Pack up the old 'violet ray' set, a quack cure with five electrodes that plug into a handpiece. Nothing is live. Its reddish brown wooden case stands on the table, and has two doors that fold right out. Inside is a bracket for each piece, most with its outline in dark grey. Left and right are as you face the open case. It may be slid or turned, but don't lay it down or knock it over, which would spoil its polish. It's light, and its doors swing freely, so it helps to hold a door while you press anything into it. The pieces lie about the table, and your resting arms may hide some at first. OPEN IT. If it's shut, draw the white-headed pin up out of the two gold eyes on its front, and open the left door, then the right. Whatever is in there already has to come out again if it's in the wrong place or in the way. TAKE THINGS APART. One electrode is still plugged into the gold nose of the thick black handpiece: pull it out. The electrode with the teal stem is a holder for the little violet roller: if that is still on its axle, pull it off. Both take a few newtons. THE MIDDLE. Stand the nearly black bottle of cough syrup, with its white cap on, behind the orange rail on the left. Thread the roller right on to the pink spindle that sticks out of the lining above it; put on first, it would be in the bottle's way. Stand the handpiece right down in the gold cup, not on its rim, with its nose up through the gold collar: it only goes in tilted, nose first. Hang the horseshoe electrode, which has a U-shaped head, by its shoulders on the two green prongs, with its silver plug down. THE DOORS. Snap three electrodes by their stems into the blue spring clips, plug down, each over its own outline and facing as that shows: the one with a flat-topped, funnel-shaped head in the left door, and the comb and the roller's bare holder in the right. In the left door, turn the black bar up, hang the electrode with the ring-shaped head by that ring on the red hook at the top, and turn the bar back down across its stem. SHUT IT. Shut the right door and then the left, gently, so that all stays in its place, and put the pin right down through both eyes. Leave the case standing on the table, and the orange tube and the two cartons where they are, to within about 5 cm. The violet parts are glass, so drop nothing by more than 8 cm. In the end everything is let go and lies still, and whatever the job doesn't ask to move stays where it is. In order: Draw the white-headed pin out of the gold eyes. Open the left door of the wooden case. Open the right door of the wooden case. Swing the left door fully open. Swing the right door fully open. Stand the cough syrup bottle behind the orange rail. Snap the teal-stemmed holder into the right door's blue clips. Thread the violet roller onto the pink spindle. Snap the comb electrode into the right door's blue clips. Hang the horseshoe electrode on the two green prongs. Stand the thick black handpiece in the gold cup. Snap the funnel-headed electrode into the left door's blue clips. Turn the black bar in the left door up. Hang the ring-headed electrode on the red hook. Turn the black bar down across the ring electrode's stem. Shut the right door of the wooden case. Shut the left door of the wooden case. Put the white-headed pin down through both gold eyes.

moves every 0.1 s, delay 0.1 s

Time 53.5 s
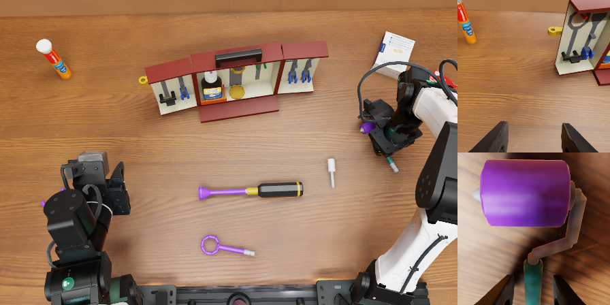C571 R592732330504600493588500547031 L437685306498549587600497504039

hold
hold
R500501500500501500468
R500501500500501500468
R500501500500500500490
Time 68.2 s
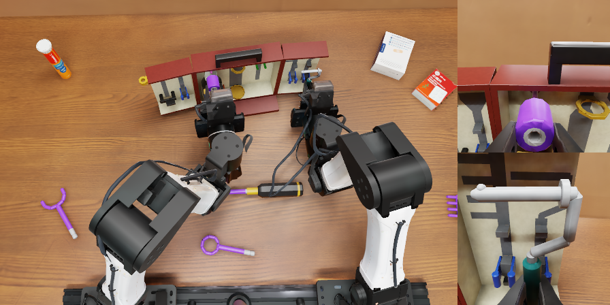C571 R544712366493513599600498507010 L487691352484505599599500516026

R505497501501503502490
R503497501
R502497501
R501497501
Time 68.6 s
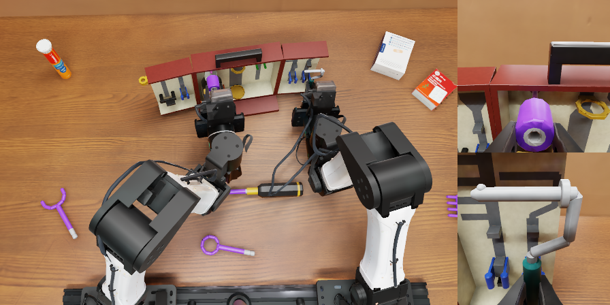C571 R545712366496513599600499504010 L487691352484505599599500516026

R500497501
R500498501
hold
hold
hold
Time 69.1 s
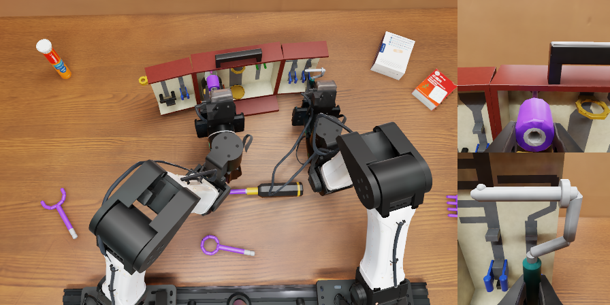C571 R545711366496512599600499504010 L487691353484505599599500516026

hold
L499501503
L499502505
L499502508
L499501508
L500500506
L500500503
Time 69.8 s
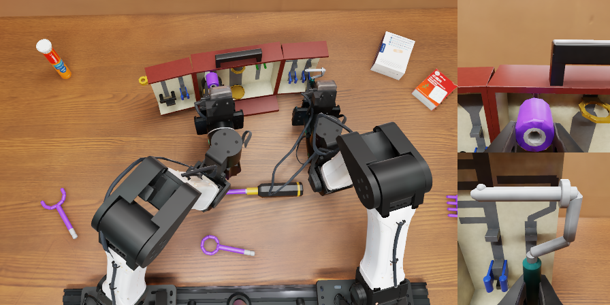C571 R545711366496512599600499504010 L486692355483505598599500517026

hold
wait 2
L500500502
L499500504
L499500505
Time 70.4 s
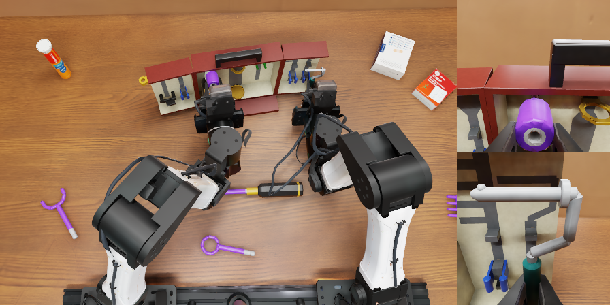C571 R545711367496512599600499504010 L487692356484505599599500516026

L499500506
L500501505
L499502505
L499501505
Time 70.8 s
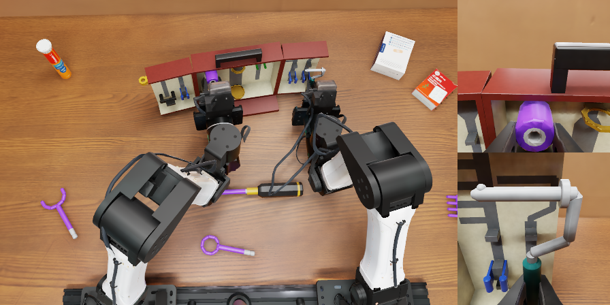C571 R545711367496512599600499504010 L486692357484505599599499516026

L499501505500500499490
L500501504
L500501502
hold
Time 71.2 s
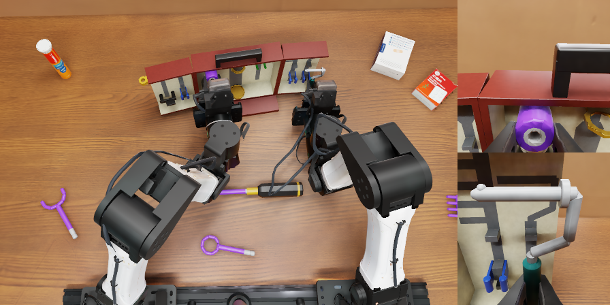C571 R545711367496512599600499504010 L486693359484505599599499516026

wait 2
L499501504
L499501507
L499501507
L499501507
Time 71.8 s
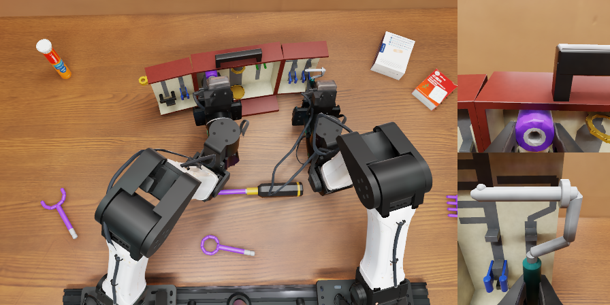C571 R545711367496512599600499504010 L486693361483505599599499517026

L499502507
L499502507
L499502507
L499501507
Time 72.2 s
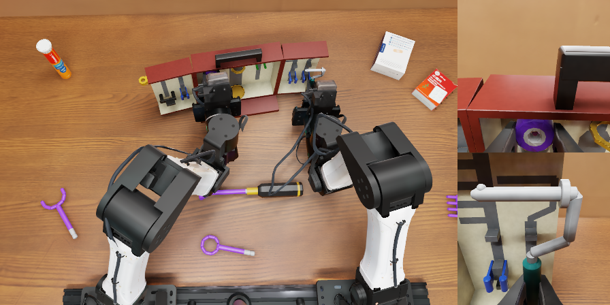C571 R545711367496512599600499504010 L485693363483505599599499517026

L499501504
hold
hold
hold
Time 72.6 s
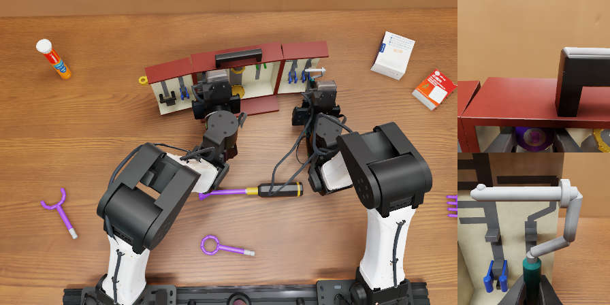C571 R545711367496512599600499504010 L485693364484505599599499516026

L500501500500499500514
L500501500500499500511
L500501500500499500509
hold
hold
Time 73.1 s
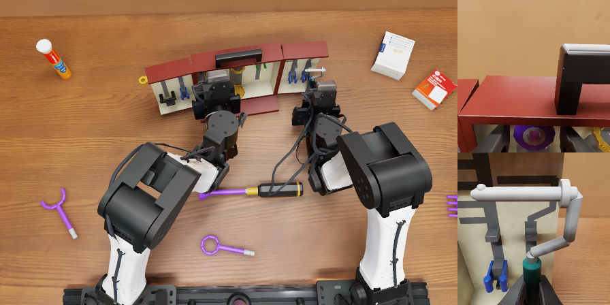C571 R545711367496512599600499504010 L485694364483505599599499517036

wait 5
L501496482500499499464
L502493464501499498464
L500489454498499498476
L499485453495499499476
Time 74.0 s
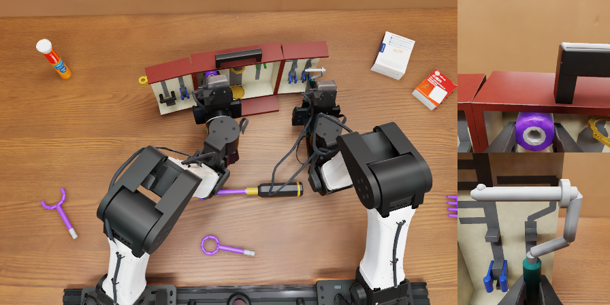C571 R545711367496512599600499504010 L486693357483505598599498517026

L500458465492501497475
L502431475490503493490
L503417491491502488490
L507417506492501483490
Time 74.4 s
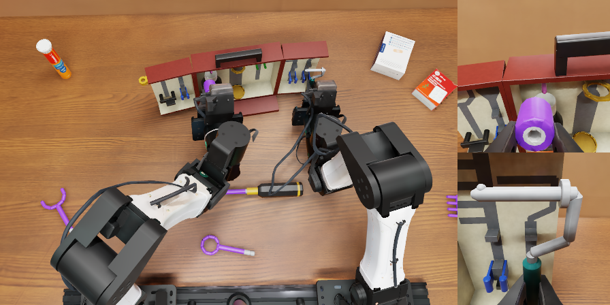C571 R545711367496512599600499504010 L485681348482526595598508516026

L516447517486502485490
L521471524481503488490
L527487538481503488490
L532502548480504489490
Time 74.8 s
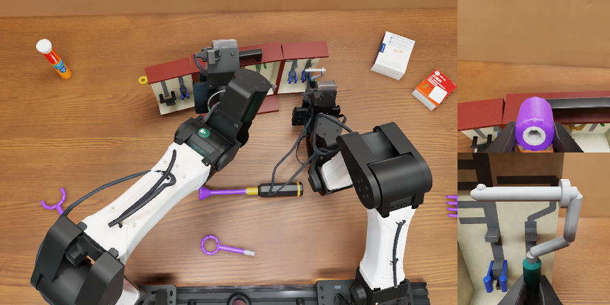C571 R545711367496512599600499504010 L491668355485548587599506514026

L529512543484504491490
L524515534489504492490
L513513515495503493490
L504512503499502495490
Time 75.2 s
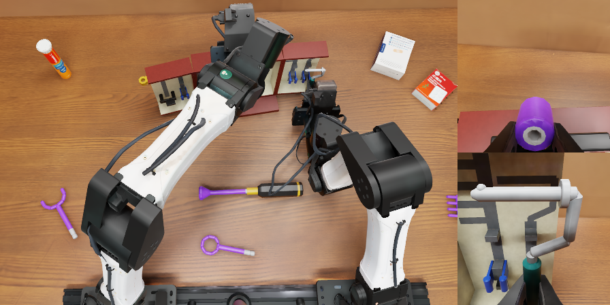C571 R545711367496512599600499504010 L498674367490562578599503511026

L500523497496502498490
L497540492491502502490
L498539492490502503490
L499544491488503503490
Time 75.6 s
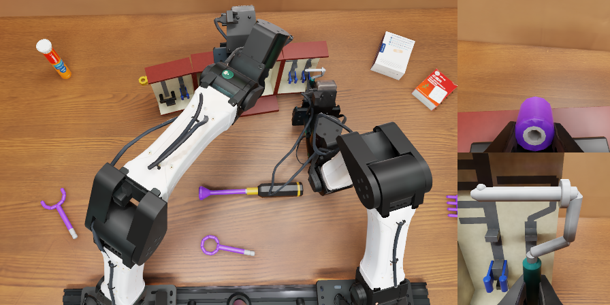C571 R545711367496512599600499504010 L499676368491562578599500511026

L499548489486503504490
L500554488484504505490
L501553488485504504490
L502554488485505504490
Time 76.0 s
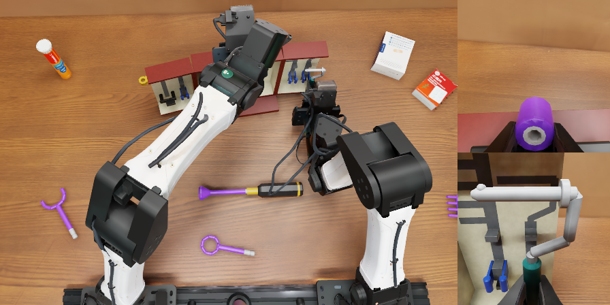C571 R545711367496512599600499504010 L499677368491562578599500512026

L503553487485505504490
L503553487485505504490
L503553487485505504490
L503553487485505504490
L503553487485505504490
L503553487485505504490
L503553487485505504490
L503553487485505504490
R497500503500496500490 L503553487485505504490
R495499505500493499490 L503553487485505504490
R495499508501492500490 L503553487485505504490
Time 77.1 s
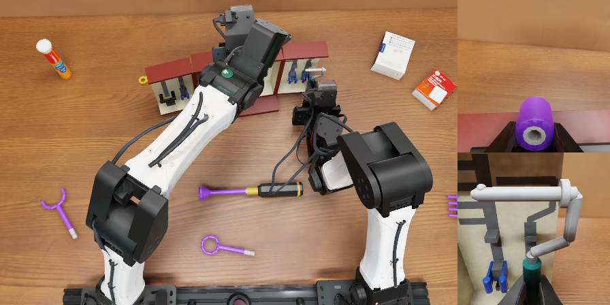C571 R545711367495511599600500505010 L499677368491562578599500512026

R494501508500492500490 L503553487485505504490
R494503508500492499490 L503553487485505504490
R494506508499492499490 L503553487485505504490
R494510505498494499490 L503553487485505504490
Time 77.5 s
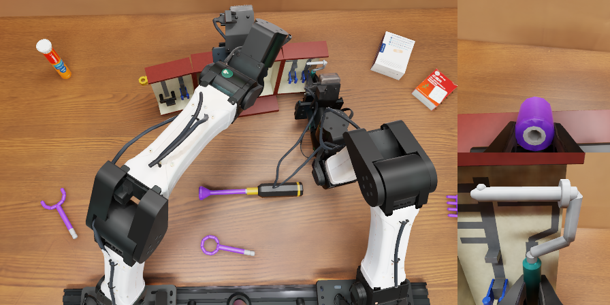C571 R545708371489508599599501511010 L499677368491562578599500512026

R496511504498495499490 L503553487485505504490
R498511504498497499490 L503553487485505504490
R501510505498497499490 L503553487485505504490
R500509503498498499490 L503553487485505504490
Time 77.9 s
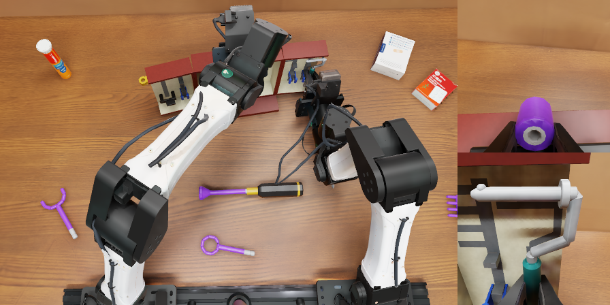C571 R544708372485507599599502515010 L499677368491562578599500512026

R500509502498499498490 L503553487485505504490
R500510501497499498490 L503553487485505504490
R500510501497500498490 L503553487485505504490
R500509500 L503553487485505504490
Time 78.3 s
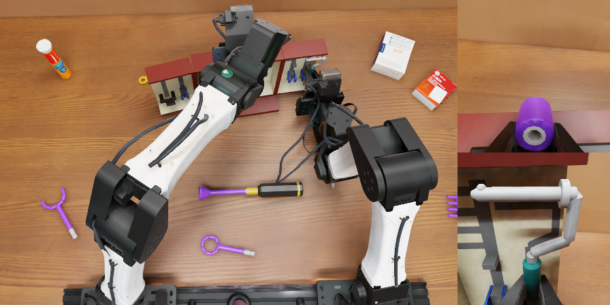C571 R544708373484508598599502516010 L499677368491562578599500512026

R501508500 L503553487485505504490
R500508500 L503553487485505504490
R500506500 L503553487485505504490
R500504500 L503553487485505504490
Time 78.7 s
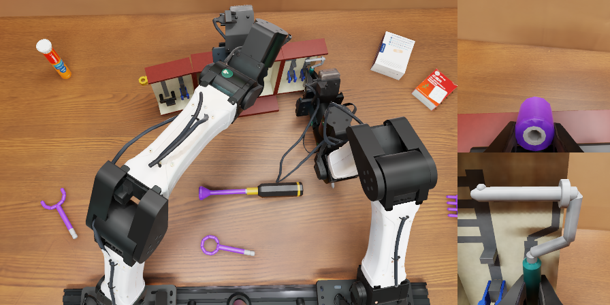C571 R544710373484510598599501516010 L499677368491562578599500512026

L503553487485505504490
L503553487485505504490
L503553487485505504490
R500500502500499500490 L503553487485505504490
R500500504 L503553487485505504490
R500500506500498500490 L503553487485505504490
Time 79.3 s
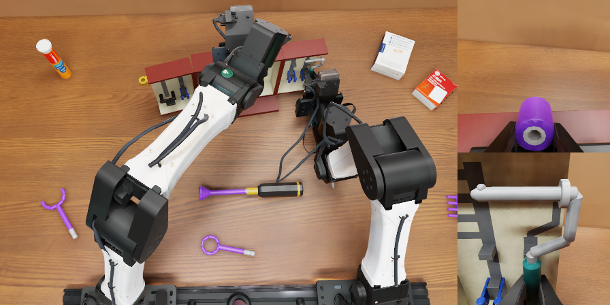C571 R544711373484510598599500516010 L499677368491562578599500512026

R500500507 L503553487485505505490
R500499508 L503553487485505505490
R500498509 L503553487485505504490
R500498509 L503553487485505504490
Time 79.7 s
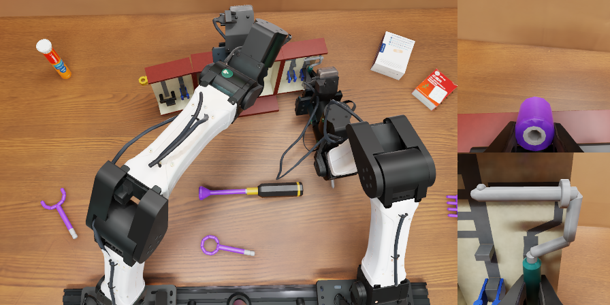C571 R544712375483511598599500517010 L499677368491562578599500512026

R500498508 L503553487485505504490
R500499505 L503553487485505505490
R501499504 L503553487485505505490
R501499504 L503553487485505505490
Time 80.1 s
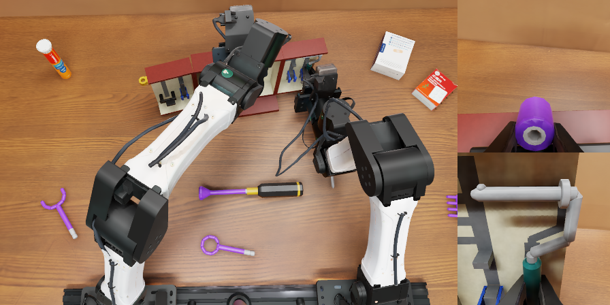C571 R543711377482510598598500518010 L499677368491562578599500512026

R501499504 L503553487485505505490
R501499504 L503553486485505505490
R501499503 L503553486485505505490
R501499503 L503553486485505505490
R501499503 L503553487485505505490
R501499503 L503553486485505505490
R501499503 L503553486485506505490
R501499503 L503553486485506505490
R501499502500501500514 L503553486485506505490
R501499502500501500510 L503553486485506505490
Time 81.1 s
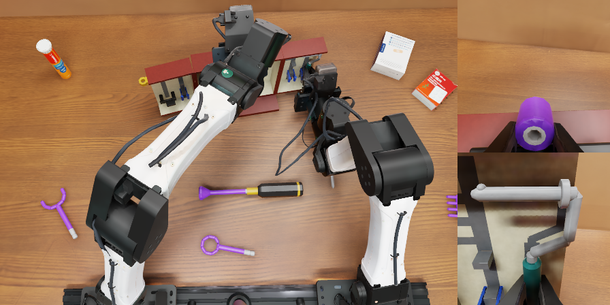C571 R543711377482510598598500518012 L499677368491562578599499512026

R501499501500500500507 L503553486484506505490
R501501499 L503553486484506505490
R501502498 L503553486485506505490
R500502498 L503553486485506505490
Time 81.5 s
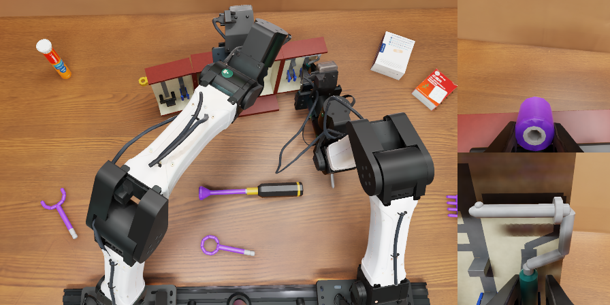C571 R544711378483510598598500517020 L499677368491562578599499512026

R500502498 L503553486485506505490
R500502498 L503553486484506505490
R500502498 L503553486484506505490
R500502498 L503553486485506505490
R500502498 L503553486485506505490
R500502498 L503553486484506505490
R500502498 L503553486484506505490
R500502498 L503553486485506505490
L503553486485506505490
L503553486485506505490
L503553486484506505490
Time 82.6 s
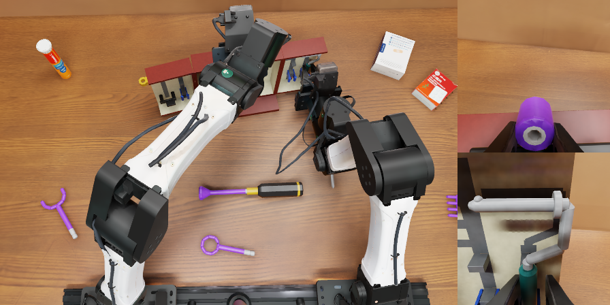C571 R544711377483510598598500517020 L499677368491562578599499512026

L503553486484506505490
L503553486485506505490
R502496484501501500500 L501517492493504502490
R505493467502502500500 L499482497502503500490
R509490460500502501500 L498467497504502499490
R513481463499501502500 L496454497506502499490
R523481464493501502500 L498454499505502499490
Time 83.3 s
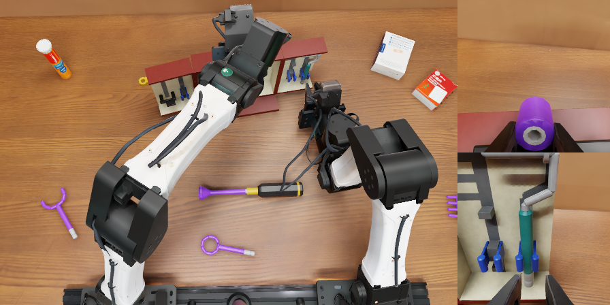C571 R547715364484517597599500516020 L498675368490562578599500512026

R534487463486502501500 L499457501504502500490
R540487463483502501500 L498457489504503501490
R538483464485501501500 L496459479505503502490
R536474471488500501500 L486465460511502503490
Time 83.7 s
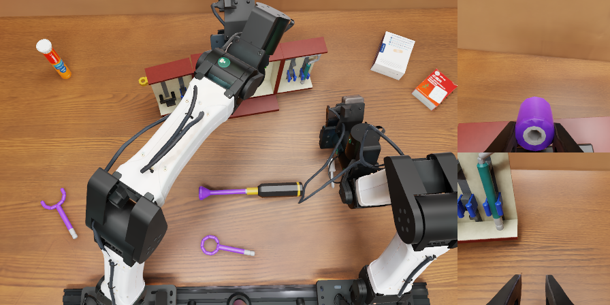C571 R562717349491543590600502509020 L498666367491561578599501511026

R535470477490499500500 L478464445519500502490
R536471477489498499500 L474483441522498504490
R536473477489498499500 L473502447522496506490
R537472478489497498500 L473527457519494509490
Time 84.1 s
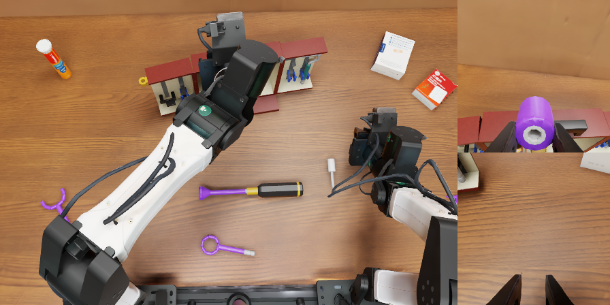C571 R577717334494567574600506502020 L493657352493538592599492511026

R538473479489497497500 L475541462517493512490
R540479478488496497500 L481556472516493514490
R541484477486496497500 L485567480514493515490
R545486476484497495500 L487576495509492516490
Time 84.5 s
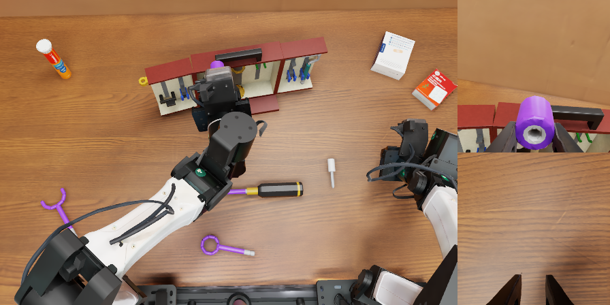C571 R590716319494584554600508497020 L490669345487509599598486515026

R549487475483497493500 L488583505504492517490
R552488473483497493500 L493553516501496513490
R553488471482497492500 L498525523499500510490
R554489470481497492500 L496505520499501506490
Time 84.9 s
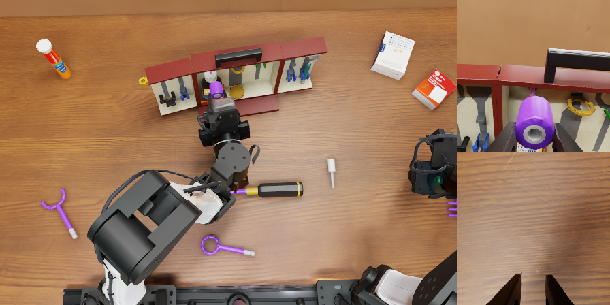C571 R604715306494595530599508493020 L488691348479504598598497521026

R554491469481497492500 L499501515500502503490
R556492467480498493500 L500505506499503503490
R555492465478498493500 L501504503499503503490
R554495465478498493500 L501500502500502502490
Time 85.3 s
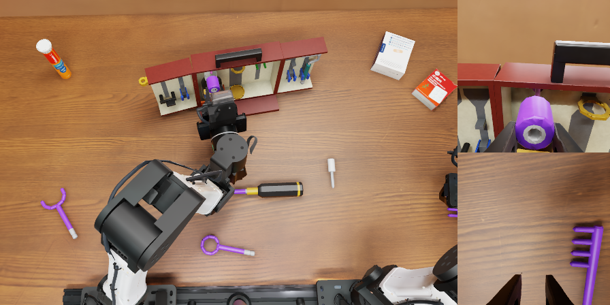C571 R619714293495600505599505491020 L487692352479504598598497521026

R553497465479499494500 L501498502500502502490
R538508474486499495500 L501498502
R523518484493498496500 L500498502
R512515495497497497500 L500498501
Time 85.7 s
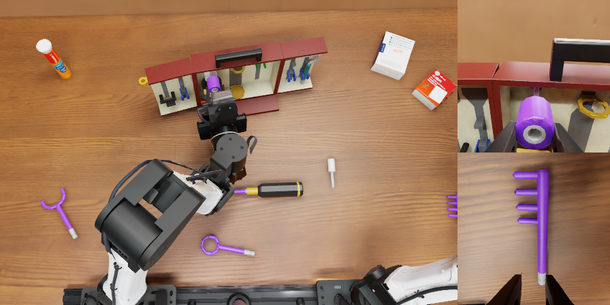C571 R631717284499599489600500490020 L487692352480504598598498520026

R504511497498498499500 L500498501
R503506499
R502503499
R502502499
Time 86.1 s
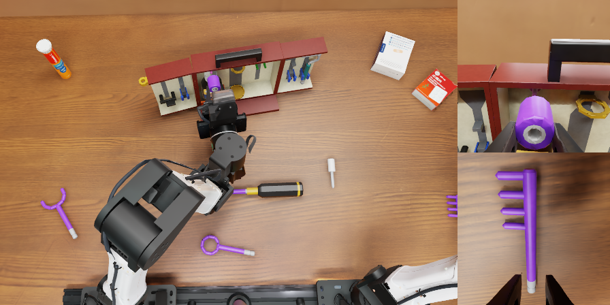C571 R632719284499599488600500491020 L488692352481504598598499519026

R501502499
R501502499
R501502499
hold
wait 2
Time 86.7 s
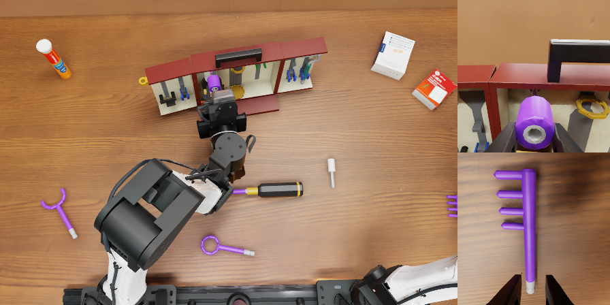C571 R632720283499599487600500492020 L487692352481504598598499519026

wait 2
L499501501499500499490
L498502504498500499490
L498501506
L500497508
L502495506500502497490
L503495505501502498490
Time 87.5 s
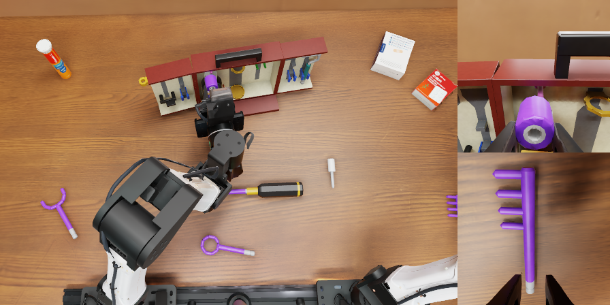C571 R632720283499599487600500492020 L486693354481507598598501519026

L503495503
L503494502
L503494502
L502494502
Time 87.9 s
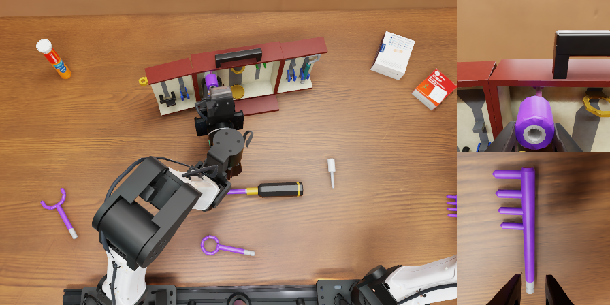C571 R632720283499599487600500492020 L486694354482507598598501518026

L502494501
L502495501
L501496501
L501497500
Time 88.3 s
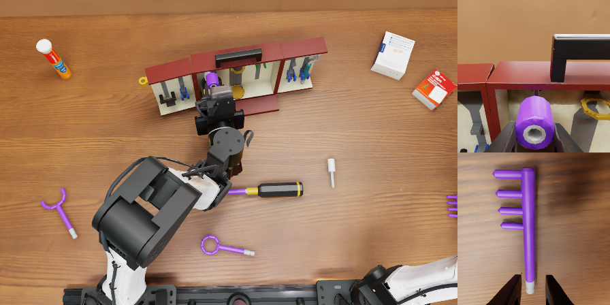C571 R632720283499599487600500492020 L487693355482506598598500518026

L500498500
hold
hold
hold
